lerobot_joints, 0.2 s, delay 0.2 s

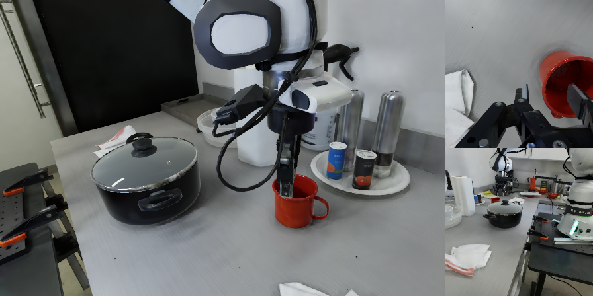R joints -31 45 -6 -88 6 133 18, 578 -407 114, 1 2 -100, 83 55 2, 49. Camera 262 -668 396, 50 74 -44, 80 -59 -9
{"j1.pos": -30.9, "j2.pos": 44.6, "j3.pos": -5.7, "j4.pos": -87.9, "j5.pos": 5.6, "j6.pos": 133.2, "j7.pos": 17.7, "grip.pos": 56}

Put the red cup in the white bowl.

{"j1.pos": -31.3, "j2.pos": 50.1, "j3.pos": -5.1, "j4.pos": -85.0, "j5.pos": 6.2, "j6.pos": 136.6, "j7.pos": 17.4, "grip.pos": 50}
